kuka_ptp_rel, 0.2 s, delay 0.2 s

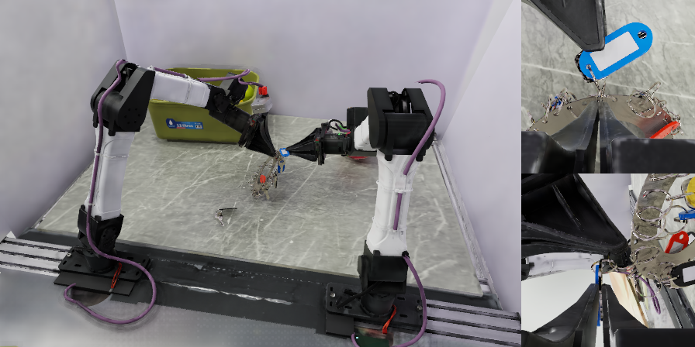R joints 7 111 58 20 -74 64, 350 -84 150, 10 98 -16, -13 -15 -98, 3. L joints -28 117 87 -25 62 52, 348 -33 140, -17 -91 -37, -98 19 -1, 2. Camera -452 -143 705, 77 14 -62, 17 -98 0

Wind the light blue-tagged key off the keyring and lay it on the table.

R: PTP_REL {A1 -0.06, A2 0.98, A3 -2.03, A4 7.64, A5 0.46, A6 3.37}
R: GRIP(0.0)
L: PTP_REL {A1 0.51, A2 -1.11, A3 -4.76, A4 9.59, A5 1.16, A6 -5.87}
L: GRIP(0.0)
